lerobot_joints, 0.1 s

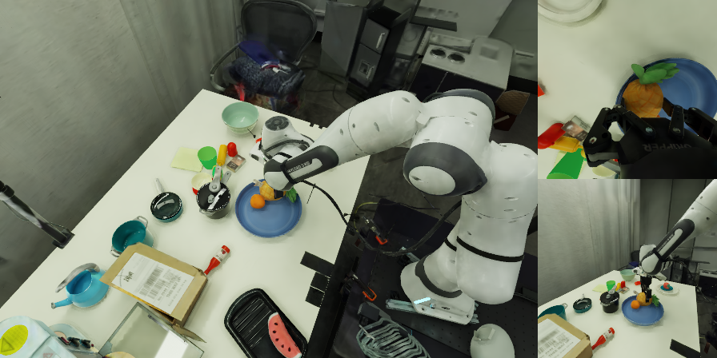R joints 0 24 -9 -119 7 144 -54, 583 -89 51, 0 1 -100, -65 76 1, 79. Camera 349 433 955, 25 -51 -83, -90 -44 0
{"j1.pos": 0.1, "j2.pos": 24.4, "j3.pos": -9.0, "j4.pos": -118.8, "j5.pos": 7.1, "j6.pos": 143.7, "j7.pos": -54.1, "grip.pos": 90}

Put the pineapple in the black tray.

{"j1.pos": 0.3, "j2.pos": 23.9, "j3.pos": -9.4, "j4.pos": -118.1, "j5.pos": 6.5, "j6.pos": 142.7, "j7.pos": -53.6, "grip.pos": 44}
